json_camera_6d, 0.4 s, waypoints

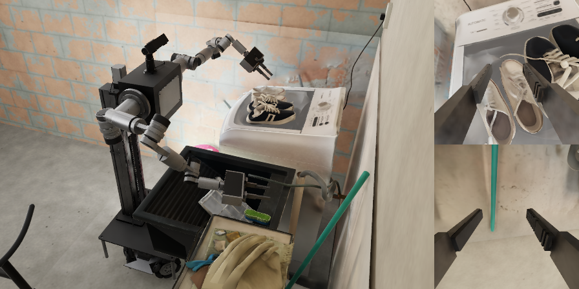R 197 192 1512, 99 15 -2, 10 -54 84, 56. L 295 -388 2163, 73 67 13, -45 62 -65, 40. Camera 1223, 0 -83 -56
{"right": {"position": [0.197, 0.192, 1.512], "rotation": [-0.118, 0.828, 0.548, 0.103, -0.538, 0.836], "gripper": 0.056}, "left": {"position": [0.295, -0.388, 2.163], "rotation": [0.509, -0.416, -0.753, -0.450, 0.617, -0.646], "gripper": 0.040}}

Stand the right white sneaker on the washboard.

{"right": {"position": [0.197, 0.192, 1.512], "rotation": [-0.117, 0.829, 0.548, 0.103, -0.538, 0.836], "gripper": 0.056}, "left": {"position": [0.289, -0.408, 2.214], "rotation": [0.588, -0.310, -0.747, -0.267, 0.798, -0.541], "gripper": 0.040}}
